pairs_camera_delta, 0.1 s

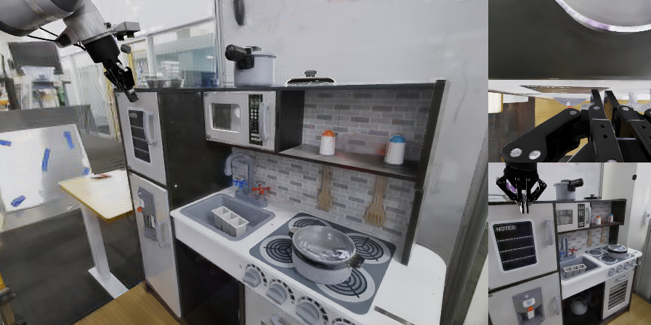R -333 -195 714, 29 76 58, 75 20 -63, 10. Camera 360, -1 -96 -29

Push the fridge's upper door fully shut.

position x=-28 y=-2 z=-53 rotation rx=-1.0 ry=+0.3 rz=-0.5 grip=+32
